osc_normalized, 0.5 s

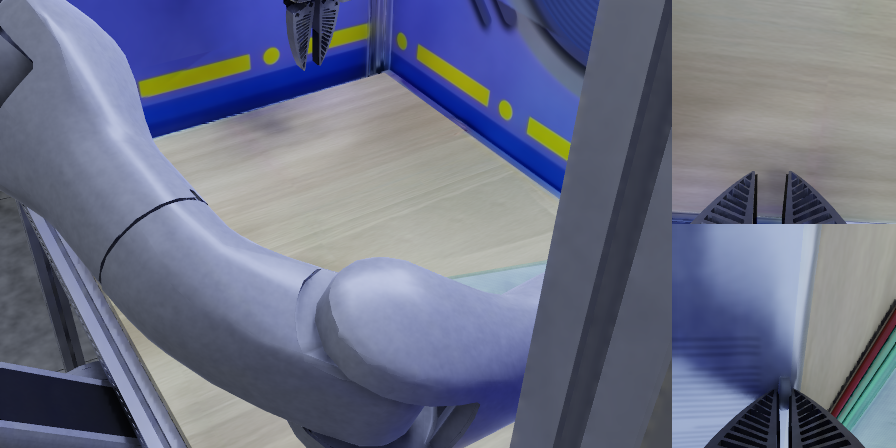R 561 -341 21, 36 17 -92, -13 98 13, 8. L 503 371 178, -3 13 -99, -99 -17 0, 22. Camera -5 -750 788, 35 71 -61, 90 -44 0

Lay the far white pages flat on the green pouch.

[0.003, -0.007, 0.281, 0.131, 0.017, -0.004, 1.00, 0.000, 0.000, 0.000, 0.000, 0.000, 0.000, 0.61]
